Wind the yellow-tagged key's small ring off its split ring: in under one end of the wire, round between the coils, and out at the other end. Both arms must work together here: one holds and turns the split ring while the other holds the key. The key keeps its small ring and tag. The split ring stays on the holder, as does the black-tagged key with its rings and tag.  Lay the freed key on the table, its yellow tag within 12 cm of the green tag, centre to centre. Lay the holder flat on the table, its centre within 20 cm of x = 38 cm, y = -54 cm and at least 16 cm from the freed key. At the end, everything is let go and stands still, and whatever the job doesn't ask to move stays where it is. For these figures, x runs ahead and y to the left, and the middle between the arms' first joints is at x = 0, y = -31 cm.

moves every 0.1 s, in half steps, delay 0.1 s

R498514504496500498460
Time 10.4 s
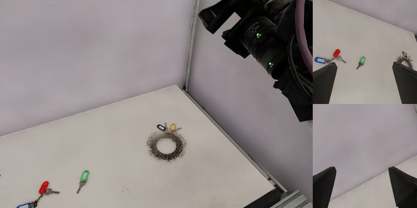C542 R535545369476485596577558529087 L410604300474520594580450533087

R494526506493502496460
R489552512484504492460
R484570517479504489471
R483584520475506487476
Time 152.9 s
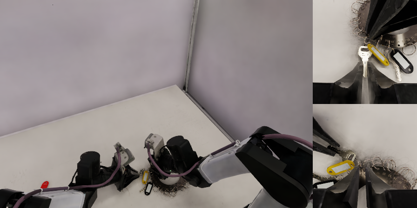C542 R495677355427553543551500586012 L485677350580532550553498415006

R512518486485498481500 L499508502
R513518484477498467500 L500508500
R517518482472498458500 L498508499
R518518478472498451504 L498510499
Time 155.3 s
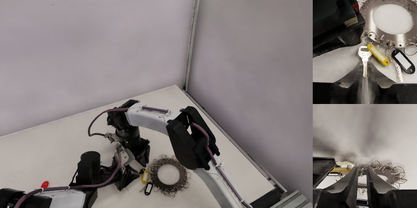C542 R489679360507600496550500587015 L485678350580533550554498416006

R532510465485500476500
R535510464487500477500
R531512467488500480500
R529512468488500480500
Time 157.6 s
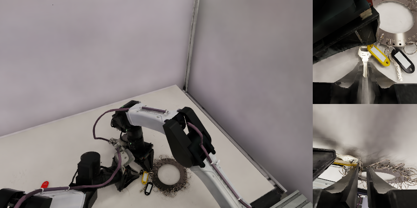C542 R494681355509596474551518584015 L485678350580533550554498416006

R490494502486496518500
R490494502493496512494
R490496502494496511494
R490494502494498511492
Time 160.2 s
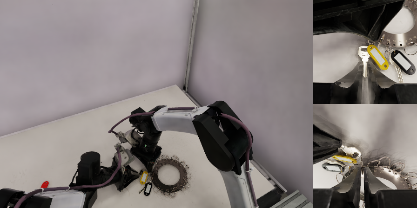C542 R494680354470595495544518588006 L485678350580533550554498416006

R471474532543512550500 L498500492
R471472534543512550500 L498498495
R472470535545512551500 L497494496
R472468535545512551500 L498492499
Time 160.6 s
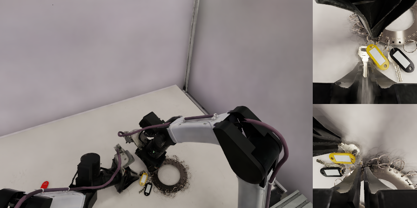C542 R495680353453588511544513589006 L485679349580534550554497416006

R471464537547512552500 L498492499
R471462537547512552500 L498490499
R471460537547514552500 L498490499
R475460534547514552500 L496490498
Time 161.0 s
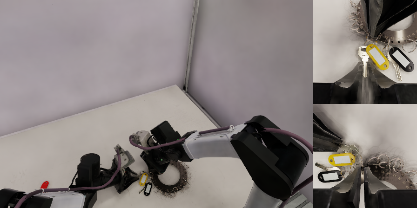C542 R495679353439575525545507589006 L485679348580534550554497416006

R480460530545514551500 L496490500
R483466527536512539500 L497492501
R487470525527510530500 L497496501
R489476521518510521500
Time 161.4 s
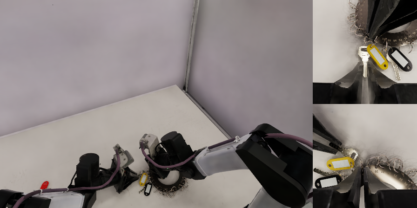C542 R494679354429560536546502589006 L485678348580533550553497415006

R494482515514510516500
R499488511511510513500
R499488511510510512500
R498488512509508509500
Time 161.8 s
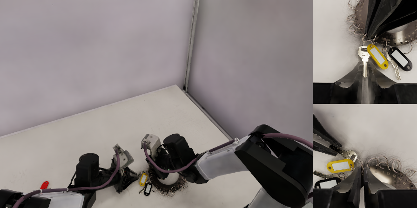C542 R494678354427557538547502588006 L485678348580533550553497415006

R498488512509508509500
R498488512508508506500
R498488512508508506500
R498488512508508506500
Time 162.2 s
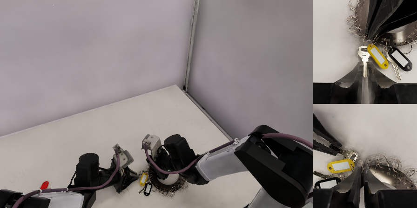C542 R494678354426556538547502588006 L485678348580533550553498415006

R498488512508508506500
R497488510506506506500
R497488510506504506500
R498490508505502503500
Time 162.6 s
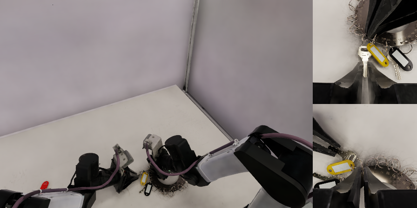C542 R494678354426554541549502587006 L485678349580533550553498415006

R496492507
R495492504
R497494505
R499494506
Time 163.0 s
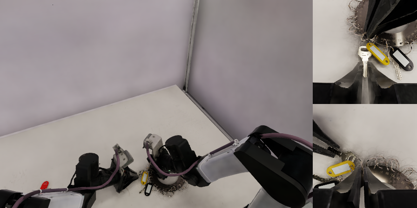C542 R494678355426553542550501587006 L485678349580532550553498415006

R499494506
R498494504
R496496503
R496496503
R498496504
R498496504
R498496504
R498496504
R498496504
R499496502
R499496502
R499496502 L500502500
R499498502 L502502501
L503502504
L503502506
R499498502502500501514 L503502506
R499498502502500501506 L503502506
L503500506
R498502495497498501495 L504496509
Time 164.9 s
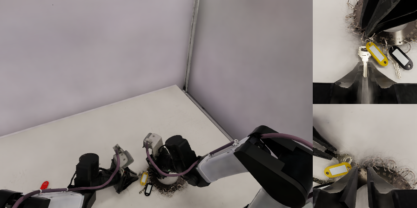C542 R494677356427552544551499586014 L485678348580534549553497415006

R498504492 L503494511
R498504492495498502500 L503494511
R499504493 L504496509
R506512489488500489500 L503500506
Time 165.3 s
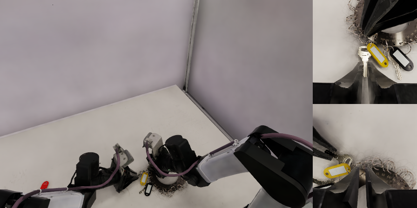C542 R494677356427552544551499586012 L485678349580533550553498415006

R511520483481500481500 L502504501
R512520482474500468500 L502506501
R518520483471500457500 L500506500
R519520481469500452504 L500506500
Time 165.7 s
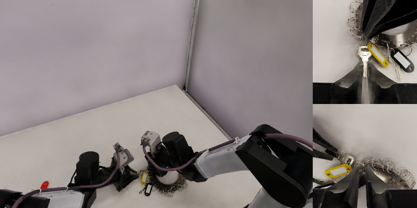C542 R493676357431560540551501586012 L485677349580533550553498415006

R524522476467500446500 L499506502
R531534471465500443500 L500506500
R536546467462500439500 L500506500
R540552463461500436500 L500504500
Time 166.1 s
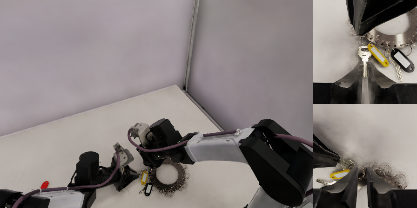C542 R490672359442574534551500586015 L485677349580533550553498415006

R542548463461500436500
R541542465462500439500
R543538466462500439500
R544536464462498439500
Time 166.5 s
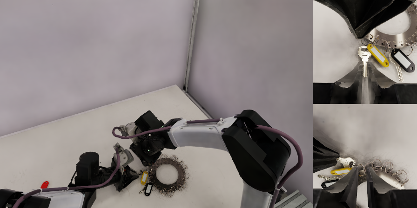C542 R490674359459588524551500586015 L485677349580533550553498415006

R545534463463498437500
R546532461463498437500
R548530460463498437500
R551528459461498436500
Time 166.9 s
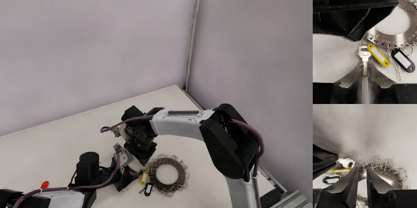C542 R489676359478597513551500586015 L485677349580533550553498415006

R551524459461498436500
R551522459461500436500
R549520458463500437500
R548518460468500445500
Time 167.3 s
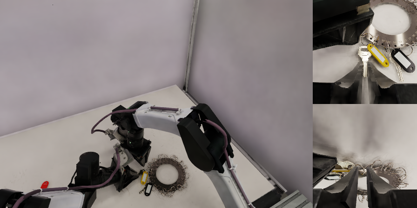C542 R488678360497600502550500587015 L485677350580533550553498415006

R545516463474500455500
R544512464477502463500
R540506467482502470500
R537504470485502474500
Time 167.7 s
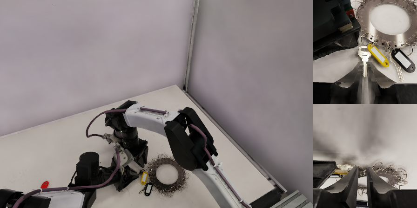C542 R488680360506600496549500587015 L485677350580533550553498415006

R539506469486502475500
R537508470487502477500
R534510470489502478500
R534510470488502480500
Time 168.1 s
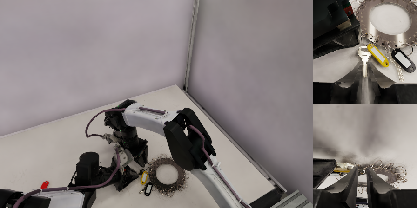C542 R489679359509600495549500587015 L485677350580533550553498416006

R530510473488502480500
R527506478491502484500
R519500485494502490500
R509496491
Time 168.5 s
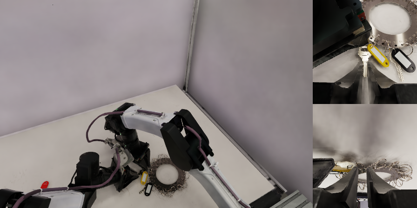C542 R492681357516598491550500587015 L485678350580533550553498416006

R504496497
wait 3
R500494500
R500490500
R496488498494500508500
R493488496488500514500
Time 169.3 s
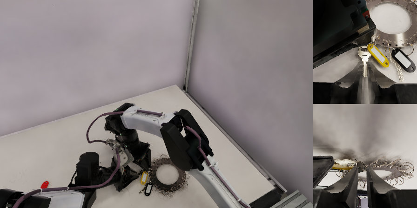C542 R493681356517598490550500586015 L485678350580533550553498416006

R490486497480498525500
R488484496473496533500
R492484502468496539500
R493482505466496543500
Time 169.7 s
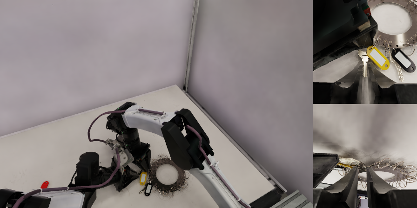C542 R492681355509598480550513586015 L485678350580533550553498416006

R493482505467494546500
R492482502467492546500
R489482499466492547500
R488484498466492547500
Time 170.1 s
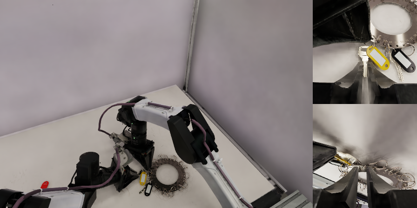C542 R492680356496595468547530583015 L485678350580533550553498416006

R489488499466492547500
R490494502466492547500
R491502504471492541500
R489506508477492535500
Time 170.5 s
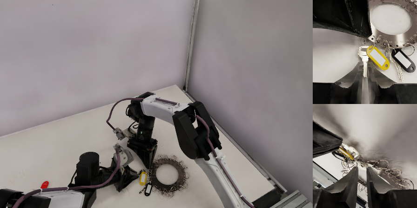C542 R493679357480586453537551578015 L485678350580533550553498416006

R487502507486494526500
R484494505491496522500
R486494506495498518500
R486496506494498515500
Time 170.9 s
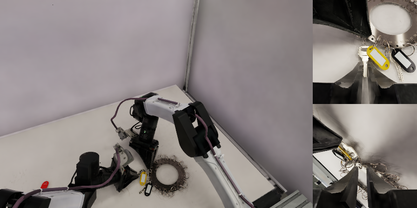C542 R493679357476582449533557576015 L485678350580533550553498416006

R488496505495500513500
R488498505495500513500
R494498503496500512500
R495498504498500508500
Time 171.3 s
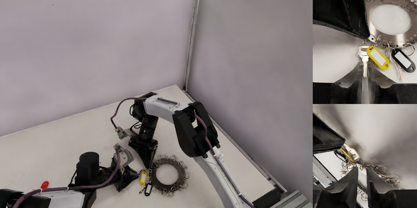C542 R492679357473581447530559575015 L485678350580533550553498416006

R498500504
hold
hold
hold
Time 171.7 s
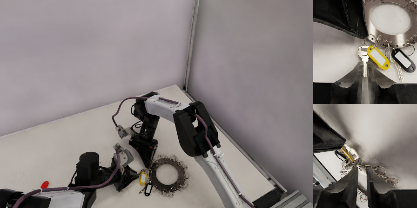C542 R492679357471580447528560575015 L485678350580533550553498416006

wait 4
R500500496498500499500
R499498493496500500500
R500500491
R498504490
R497506489
R497508489
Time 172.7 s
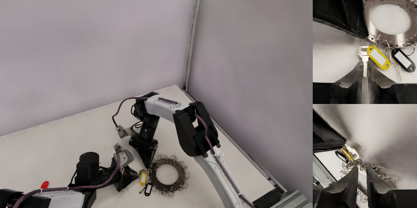C542 R491679357471579446528561574015 L485678349580533550553498416006

R496510486
R496512486
R496514486
R497514489
R497514489
R497512489
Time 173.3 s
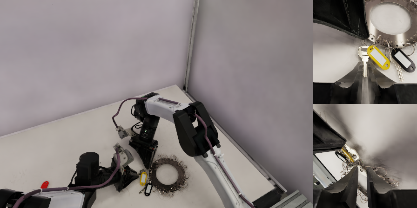C542 R492679357471579446528561574015 L485678349580533550553498416006

R498512490
R498512492
R499512493
R500500500500500500500
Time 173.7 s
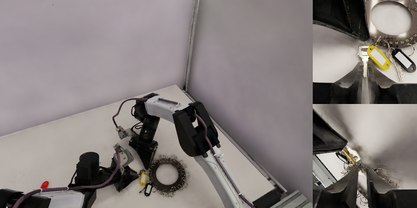C542 R491680356469578445528563572015 L485678349580533550553498416006

R500500500500500500500
R499494502
R499494502
R499494502
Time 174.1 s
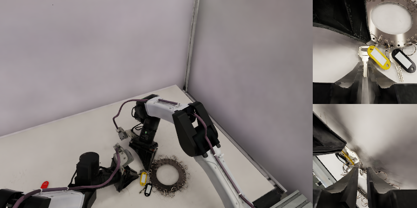C542 R491681356470578445529563572015 L485678349580533550553498416006

R499494502500500500494
R499494502500500500494
R499494502500500500492
R499494502500500500494
R499494502500500500495
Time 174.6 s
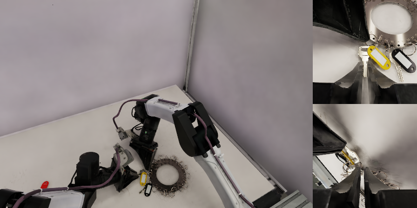C542 R491681356469578445528563573006 L485678349580533550553498416006

R500494500500500500495
R501496498498500499495
R501498498498500499495
R501498498498500499504
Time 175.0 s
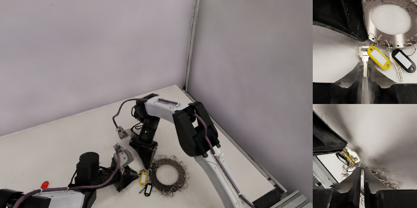C542 R491680356469578445528562573006 L485678349580533550553498416006

hold
hold
hold
hold
hold
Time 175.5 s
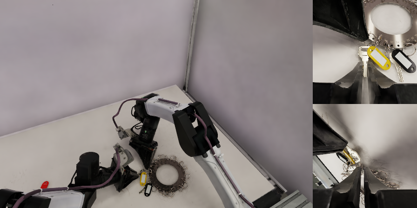C542 R491680356470578445529563572006 L485678349580533550553498416006

hold
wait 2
R494502508511502506500
R489504517518504512500
R488502518529510518500 L498500499
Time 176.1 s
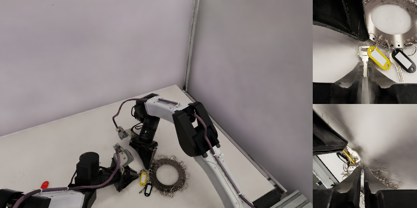C542 R491680356470577445529563572006 L485678349580533550553498416006

R487492525542512523500 L499500497
R483488532551516527500 L497500496
R482486538556518527500 L497500496
R481484540556520527500 L497498496
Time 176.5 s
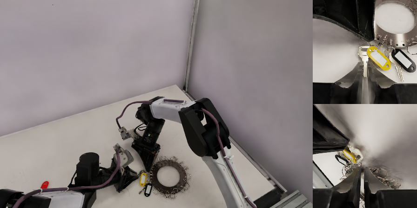C542 R492680354460581456529556578006 L485678349580533550553498416006

R481482540554520526500 L499496497
R481480540554520526500 L499494497
R479478539554522526500 L499494497
R483476536556522527500 L497494496
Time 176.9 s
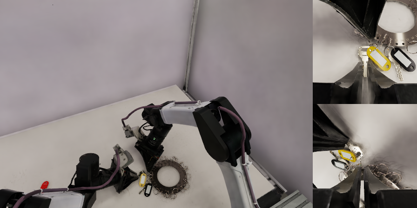C542 R493679354451583474531545584006 L485678349580533550553498415006

R482474538556522527500 L497496496
R482472538556522527500 L496494495
R481472540556524527500 L496496495
R481470540556524527500 L494496494
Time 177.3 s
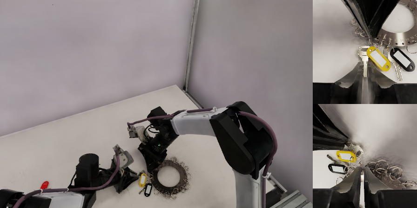C542 R494678353442581493534532588006 L485678348581532550553498415006

R481468540556526527500 L494496494
R481466540555526529500 L494496494
R483464541557526530500 L493494496
R483464541558526531500 L491494495
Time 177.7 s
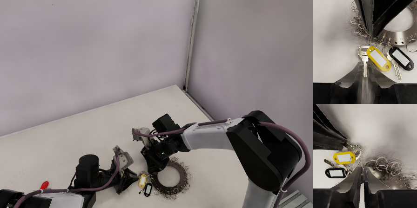C542 R494677352436576512539519590006 L485679348581532549553498415006

R483462541557528533500 L491492495
R483460541557528533500 L492490498
R486458540556528534500 L491486500
R487456538556530534500 L491486500
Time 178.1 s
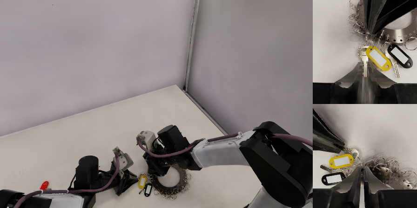C542 R494677352431566530545506589006 L484680347581533549553497415006

R490454536555530536500 L491486500
R492450532554530535500 L493484501
R496448529553532537500 L495484502
R500450525551532536500 L496486503
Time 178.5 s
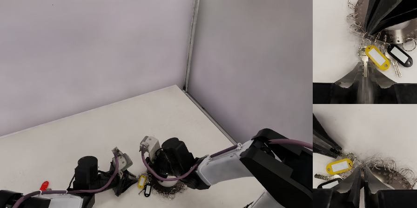C542 R493676352428552546551494586006 L484679347580533549553497415006

R501452523550530538500 L499492502
R501458523539526532500
R503462520529520527500
R508470515519518519500
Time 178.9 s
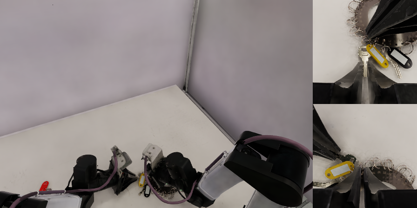C542 R492676352428538558557485581006 L483678347580533550553498415006

R510476510517514516500
R512480507513514514500
R512482507511512513500
R512482507510512512500
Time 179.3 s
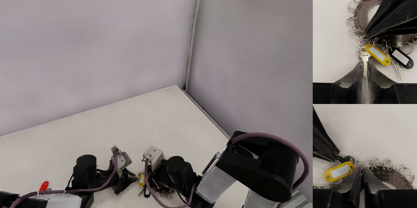C542 R492676352428534561559483579006 L483678347580533550553498416006

R512482507508510511500
R512482507508510511500
R512482507507510508500
R512482507507510508500
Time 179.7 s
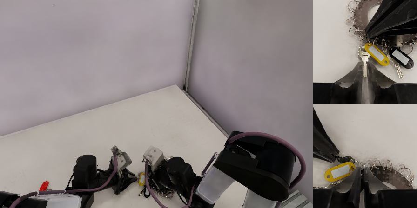C542 R492676352428533561559483579006 L483678347580533550553498415006

R508482506507508508500
R505482507506506510500
R501482507505504507500
R498482508505504507500
